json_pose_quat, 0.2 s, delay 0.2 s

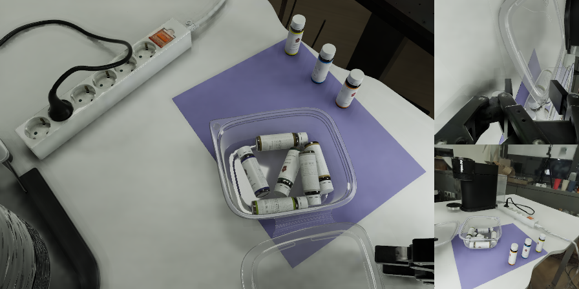R 527 234 40, 52 -69 -50, 30 -40 86, 47. Camera 756 163 555, -30 -34 -89, -75 66 0
{"arm": {"position": [0.527, 0.234, 0.040], "rotation": [0.473, 0.821, 0.276, 0.161], "gripper": 0.047}}

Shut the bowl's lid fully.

{"arm": {"position": [0.531, 0.233, 0.038], "rotation": [0.473, 0.822, 0.275, 0.158]}}
